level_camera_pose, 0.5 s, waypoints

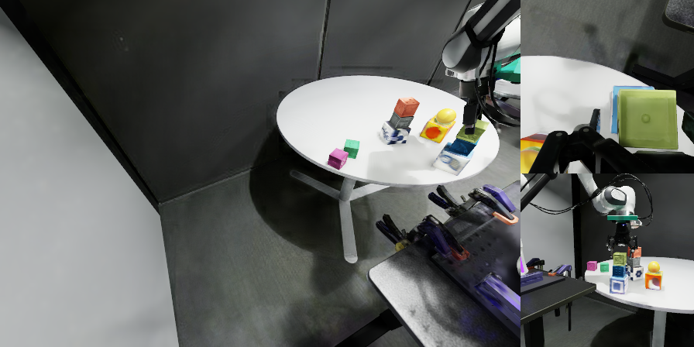R 669 433 586, 30 91 -29, -70 1 -71, 88. Camera 598, -5 71 70, 100 7 0
R667608397530591471430501429088

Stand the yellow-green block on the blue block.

R658584390530591471430500429088
